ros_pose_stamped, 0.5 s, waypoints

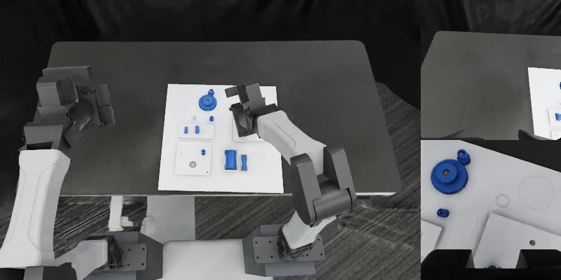R 360 -153 36, 46 12 -88, 26 -97 0, 13. L 339 249 225, 74 0 -67, 1 -100 1, 74. Camera -39 -22 909, 39 -2 -92, -5 -100 1
right_pose: {position: {x: 0.3597, y: -0.1534, z: 0.0364}, orientation: {x: -0.961, y: -0.127, z: -0.244, w: 0.030}}
right_gripper: {position: 0.0131}
left_pose: {position: {x: 0.3394, y: 0.2490, z: 0.2248}, orientation: {x: 0.914, y: 0.006, z: 0.405, w: 0.002}}
left_gripper: {position: 0.0735}

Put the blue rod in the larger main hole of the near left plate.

right_pose: {position: {x: 0.3517, y: -0.1436, z: 0.0748}, orientation: {x: -0.960, y: -0.142, z: -0.240, w: 0.034}}
right_gripper: {position: 0.0000}
left_pose: {position: {x: 0.3394, y: 0.2491, z: 0.2248}, orientation: {x: 0.914, y: 0.006, z: 0.405, w: 0.002}}
